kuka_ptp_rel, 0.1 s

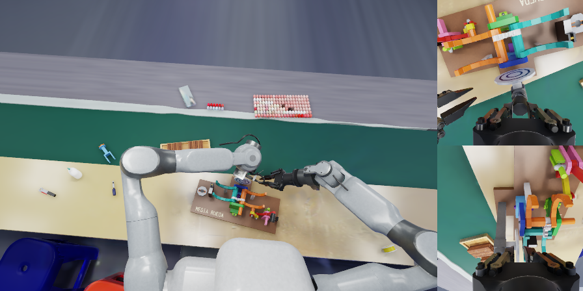R joints 72 26 -121 107 -111 10 42, 426 -136 210, 11 69 -71, -99 17 1, 19. L joints -48 -77 80 -94 11 -33 63, 476 -64 210, 19 -8 -98, 40 92 0, 26. Camera 69 37 1256, 44 2 -90, 8 -100 1

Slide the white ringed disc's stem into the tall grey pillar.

R: PTP_REL {A1 0.02, A2 -0.04, A3 -0.03, A4 0.06, A5 -0.02, A6 0.02, A7 -0.05}
R: GRIP(19.7)
L: PTP_REL {A1 0.19, A2 0.65, A3 -0.17, A4 -0.20, A5 2.44, A6 -3.42, A7 -1.80}
L: GRIP(0.0)
